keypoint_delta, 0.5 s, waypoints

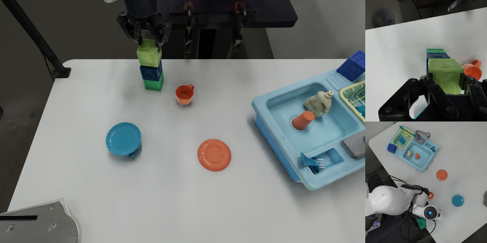R -92 404 448, 1 100 0, 98 -1 -17, 46. Camera 558, 0 89 46, 100 0 0

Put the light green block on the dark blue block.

R498507498539500494461500507
